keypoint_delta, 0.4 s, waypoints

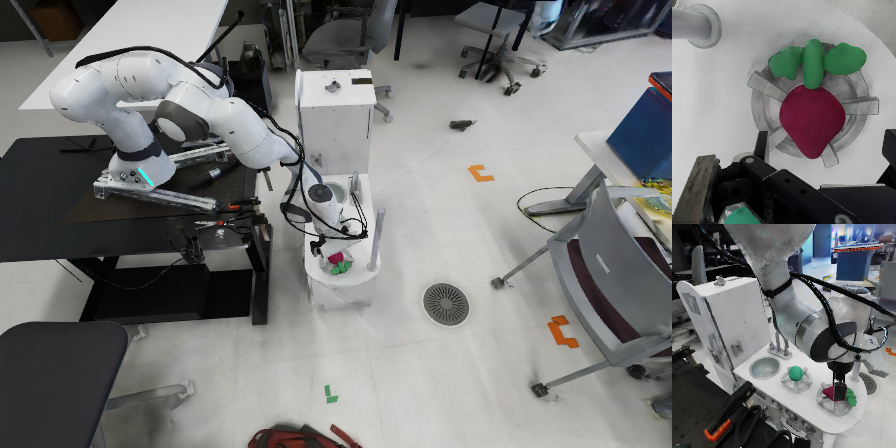R -21 1049 655, 10 99 4, -89 10 -45, 88. Camera 1137, -1 80 60, 100 1 0

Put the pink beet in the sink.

R511555501497500497505500501
